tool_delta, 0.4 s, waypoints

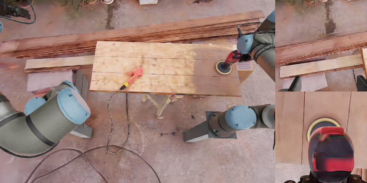R 607 849 549, 0 100 0, -5 0 100, 42. L -536 593 598, 3 87 49, 100 0 -6, 88. Camera 1714, 0 93 36, 100 0 0

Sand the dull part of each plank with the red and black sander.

R480492502500500500460
